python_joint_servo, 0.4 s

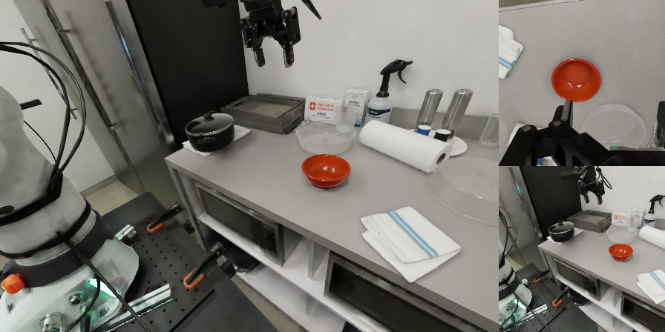R joints -2 -16 -3 -136 -2 131 -2, 499 -48 421, 18 -2 -98, 3 100 -1, 78. Camera 94 -399 510, 52 64 -56, 71 -69 -12
arm.servo_j([-0.041, -0.286, -0.051, -2.367, -0.042, 2.279, -0.036])
arm.gripper.move(0.078)

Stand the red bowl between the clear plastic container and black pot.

arm.servo_j([-0.022, 0.099, 0.019, -2.249, -0.304, 2.485, 0.139])
arm.gripper.move(0.062)
